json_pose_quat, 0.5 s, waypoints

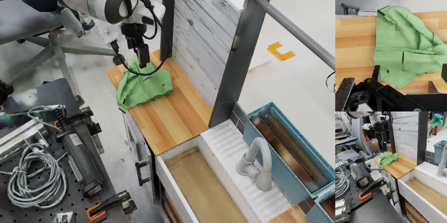R 542 284 269, 0 -1 -100, -3 100 -1, 88. Camera 347 -367 985, 23 50 -84, 91 -42 0
{"arm": {"position": [0.542, 0.284, 0.269], "rotation": [0.000, 0.015, -1.000, 0.004], "gripper": 0.088}}

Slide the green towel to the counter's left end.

{"done": true}
